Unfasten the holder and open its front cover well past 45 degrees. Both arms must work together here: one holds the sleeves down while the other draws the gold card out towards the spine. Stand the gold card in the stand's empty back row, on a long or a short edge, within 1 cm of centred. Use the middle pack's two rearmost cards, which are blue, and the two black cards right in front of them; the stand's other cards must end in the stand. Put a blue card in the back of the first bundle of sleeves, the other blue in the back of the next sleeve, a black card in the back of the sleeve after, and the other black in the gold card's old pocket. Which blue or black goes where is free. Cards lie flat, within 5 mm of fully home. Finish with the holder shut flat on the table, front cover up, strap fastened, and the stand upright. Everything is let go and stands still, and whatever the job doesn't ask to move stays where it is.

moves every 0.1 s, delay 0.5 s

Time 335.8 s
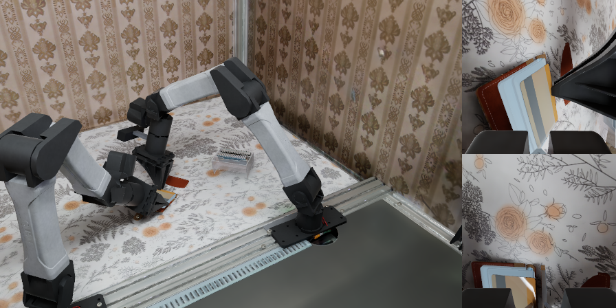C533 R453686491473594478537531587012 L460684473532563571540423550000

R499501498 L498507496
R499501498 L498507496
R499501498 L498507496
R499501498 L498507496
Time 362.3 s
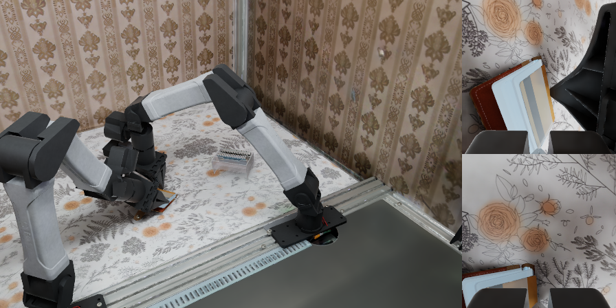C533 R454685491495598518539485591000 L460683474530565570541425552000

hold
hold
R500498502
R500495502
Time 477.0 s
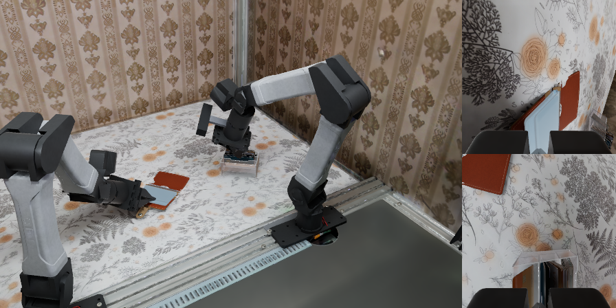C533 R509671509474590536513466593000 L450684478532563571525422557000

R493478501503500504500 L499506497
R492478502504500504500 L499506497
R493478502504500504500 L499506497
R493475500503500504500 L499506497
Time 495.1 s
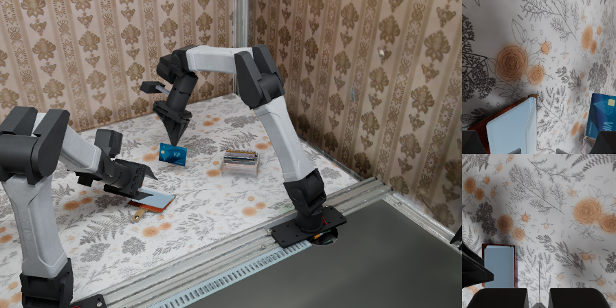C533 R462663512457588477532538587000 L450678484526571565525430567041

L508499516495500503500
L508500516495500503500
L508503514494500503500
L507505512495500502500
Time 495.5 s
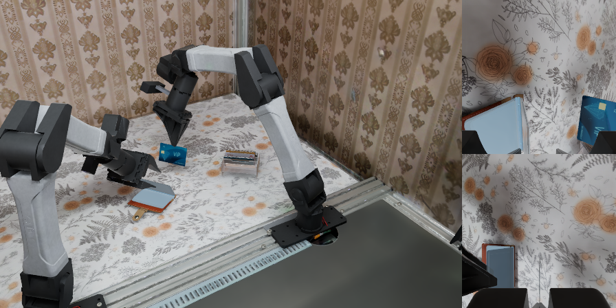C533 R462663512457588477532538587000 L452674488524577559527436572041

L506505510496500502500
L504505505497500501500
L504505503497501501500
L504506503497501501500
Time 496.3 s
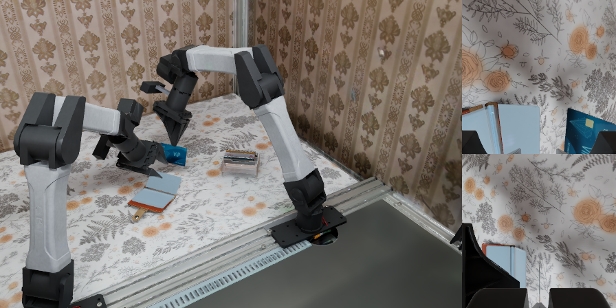C533 R462663512457588477532538587000 L455674497520584550530446579041

L502503499
L502503498
L502503498
L502503498
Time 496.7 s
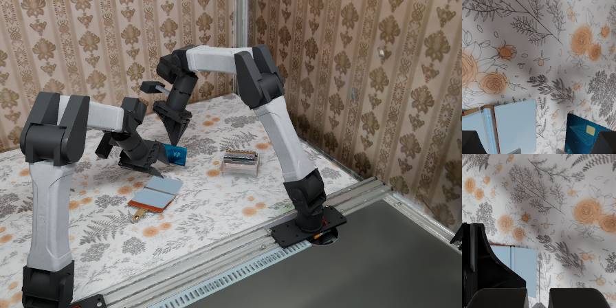C533 R462663512457588477532538587000 L456676499519586547531450581041

L502502499
hold
hold
hold
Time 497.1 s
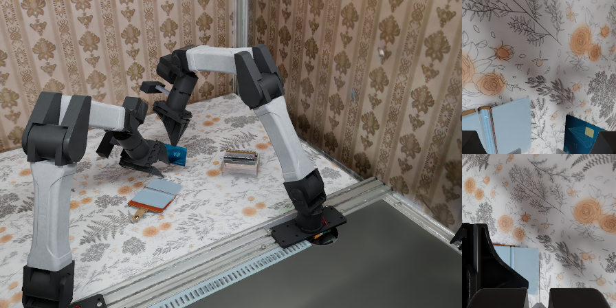C533 R462663512457588477532538587000 L456676500518587546531450581041

hold
R505498493503500499500 L499501500502507498460
R509496487507500498500 L498502499504514495460
R513491480510500496500 L498504499506520494475
R512485478512501496500 L496506495505524493500
R510485476512500496500 L496510491504526493500
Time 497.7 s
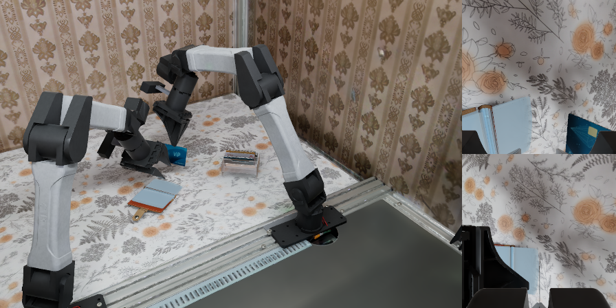C533 R462663512457588477532538587000 L457677499518587545532451581041

R510490477512501495500 L499510490505528492500
R509495477515501493500 L501506492507528491500
R507498476518502492500 L501502494508528490500
R505498474521502492500 L501498497509528490500
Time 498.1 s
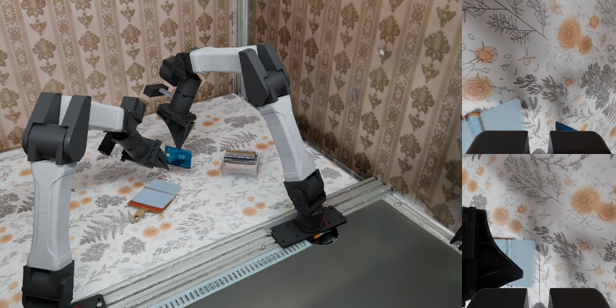C533 R465664510460590481534534588000 L457676501524584548537446576000

R504498475522503491500 L500496498510528490500
R505499477522503491500 L499497496510528490500
R504500479523504491500 L499498495510528490500
R504501481524504492500 L499499496510528490500
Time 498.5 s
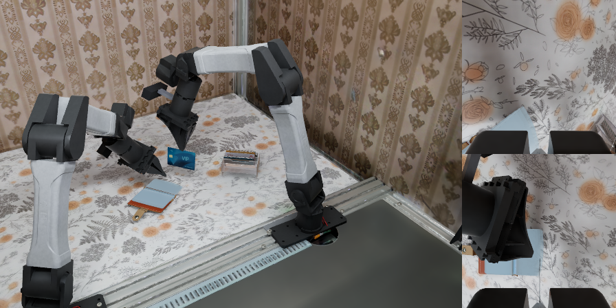C533 R468661502463593493534521592000 L455680499540581543550442565000

R502501482524504493500 L499499497511527490500
R499502486524505493500 L499499499510520492500
R496504489524505494500 L498500501509513494500
R493510491524504493500 L499502501506507495500
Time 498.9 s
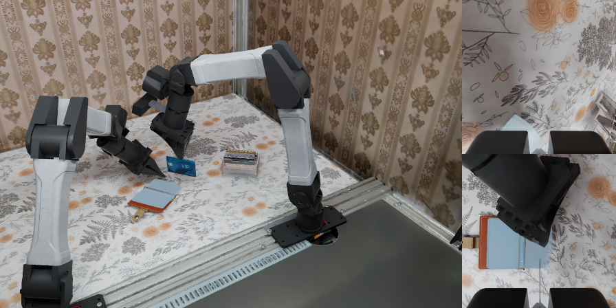C533 R469661491472595513532496595000 L455681499558574534559433545000

R492518492523504491500 L498503502504504496500
R491521492523504490500 L498506503502502497500
R489518492523503491500 L498506505503501497500
R484513493523503494500 L498504505503501498500
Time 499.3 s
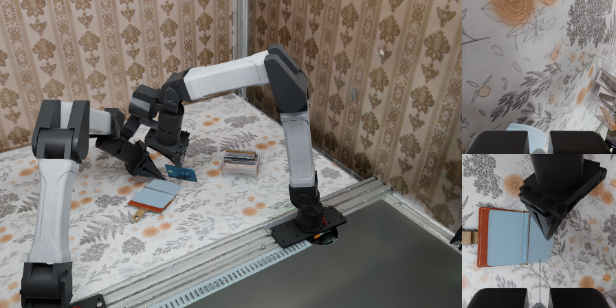C533 R469661483479591535530472591000 L455682498569568523563427528000

R480509493523502496500 L497503503502501498500
R478509497520502497500 L498503502
R477509499516501499500 L498503502502501498500
R477509502513501499500 L498504502
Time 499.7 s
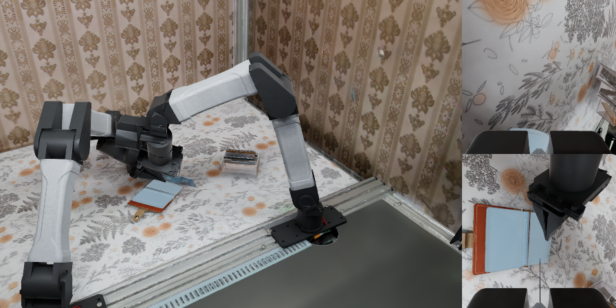C533 R467667479488583554527450582000 L456684498571567522562426524000

R477508503511500499500 L498505503
R476509502510500498500 L498505504
R479509501509499497500 L498505504
R484508499507499498500 L498505504
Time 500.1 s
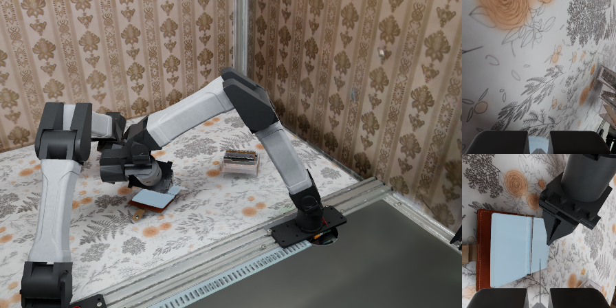C533 R463671477494571570523432570000 L456685499571566522562425523000

R486507498505499499500 L498505504
R486505498503499500500 L498505504
R486506498 L498505503
R490506497 L497505502
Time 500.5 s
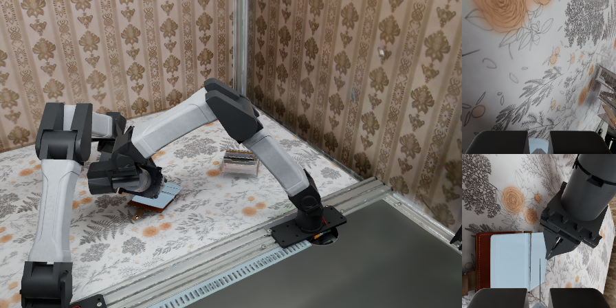C533 R457674479497563578523425562000 L456685500572565522562424522000

R493507497 L497505501
R495507497 L497505501
R495507497 L498505501
R495507497 L498505500
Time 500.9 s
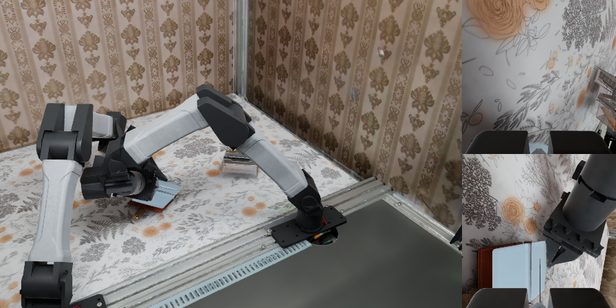C533 R453674480497560580523422559000 L456685501573565523561424522000

R495506497 L498505500
R497506497 L498505500
R498503497 L498505500
R499500498 L498505500
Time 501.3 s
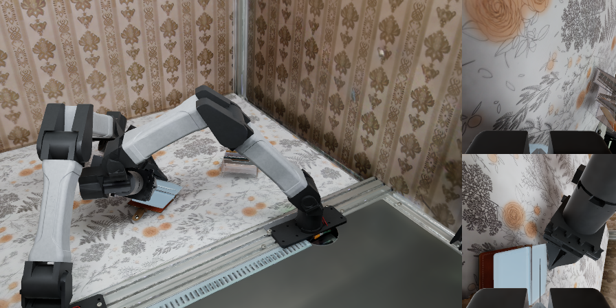C533 R452674480496559580523422559000 L456685501573565523561424521000

R499499498 L498505500
L498505500
L498504500
L499503499
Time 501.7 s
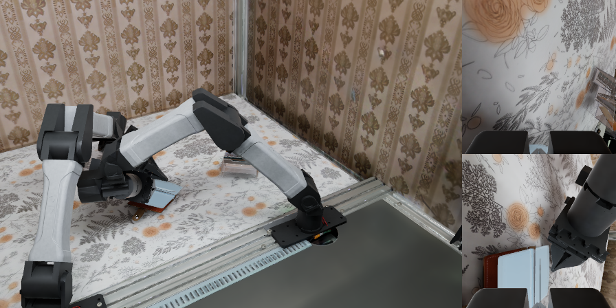C533 R451676480497559581522422558000 L456685501573564523560423521000

L499503499
L499503499
L499503499
L499503499
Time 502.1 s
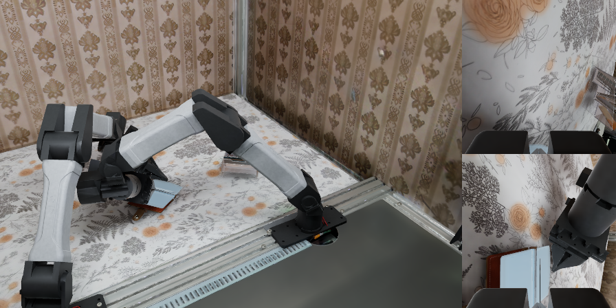C533 R451676479496559581522422558000 L456685501574563523560423521000

L499503499
L499503499
L499503499
L499503499
R499502500501500499500 L499503499
R498503500502500499500 L499503499
R497505500503500499500 L499503499
R496505500503500499500 L499503499
R496503501 L499503499
R496502501 L499503499
R497501501502500501500 L499503499
R496501501 L499503499
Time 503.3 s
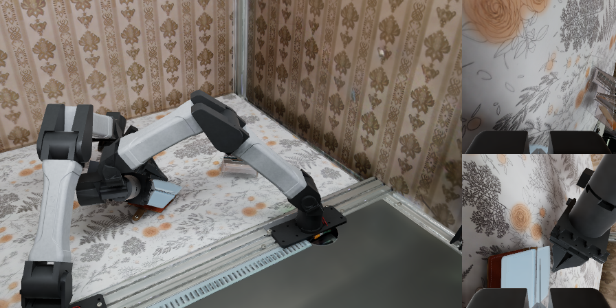C533 R451676479497558581521421558000 L456685501574563523560423521000

R497502501 L499503499
R496502501 L499503499
R497501501 L499503499
R498500501 L499503499
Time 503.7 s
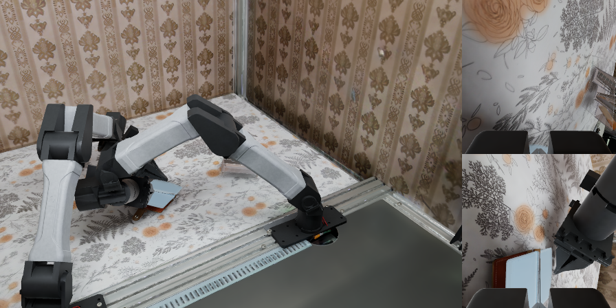C533 R450678479498556582519419556000 L456685501574563523560423521000

L499503499
L499503499
L499503499
L499503499
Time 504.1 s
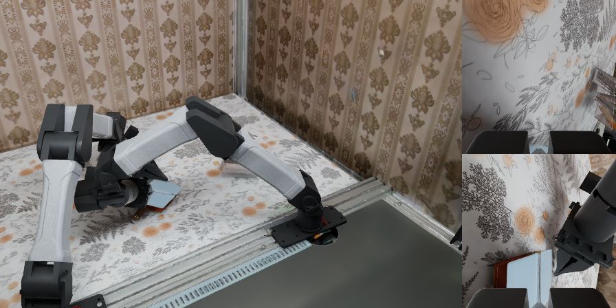C533 R449678479497556583519419555000 L456685501574563523560423521000

L499503499
L499503499
L499503499
L499503499
L499503499
L499503499
L499503499
L499503499
L499503499
R500502500501500499500 L499503499
R499503500 L499503499
R499505500 L499503499
R500505500502500499500 L499503499
R500504500 L499503499
R500505499503500499500 L499503499
R500505498503500499500 L499503499
